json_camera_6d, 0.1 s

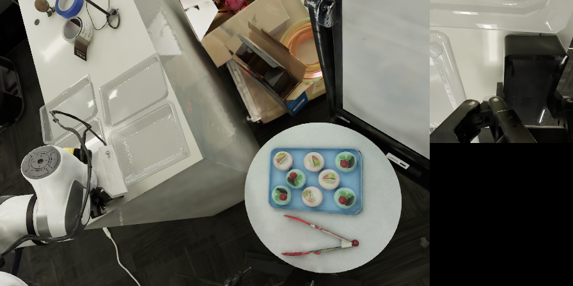R -325 159 866, -3 36 93, 37 87 -33, 49. Camera 717, -38 -18 -91
{"arm": {"position": [-0.325, 0.159, 0.866], "rotation": [0.928, -0.336, 0.161, 0.371, 0.869, -0.327], "gripper": 0.049}}

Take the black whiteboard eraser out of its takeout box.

{"arm": {"position": [-0.323, 0.162, 0.867], "rotation": [0.925, -0.350, 0.144, 0.379, 0.867, -0.325], "gripper": 0.035}}
